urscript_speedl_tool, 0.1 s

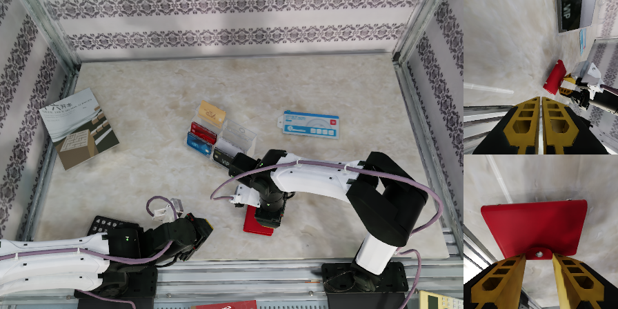R 76 898 324, 8 100 -1, 25 -1 97, 37. L -89 854 267, 56 69 46, 56 -73 40, 0. Camera 942, -3 87 49, 100 4 0

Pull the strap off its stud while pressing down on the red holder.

speedl(in_tool([0.023, -0.044, -0.003, 0.02, 0.01, 0.51]), a=5) # right
rq_move(167) # right
speedl(in_tool([0.000, 0.000, 0.000, 0.00, 0.00, 0.00]), a=5) # left
rq_move(255) # left
